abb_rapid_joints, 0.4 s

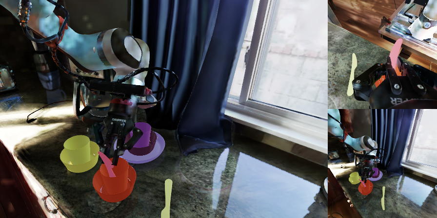R joints -3 15 8 -112 -20 82 -20, 403 -62 133, -66 -36 -66, -50 87 2, 22. Camera 193 -407 481, 68 57 -47, 64 -76 1
MoveAbsJ [-3.0,15.1,7.5,-111.9,-19.9,82.0,-20.1], vmax, fine, tool0;
g_MoveTo 21.5;

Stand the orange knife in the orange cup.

MoveAbsJ [-3.0,16.3,7.4,-112.0,-20.2,83.7,-18.7], vmax, fine, tool0;
g_MoveTo 0.0;
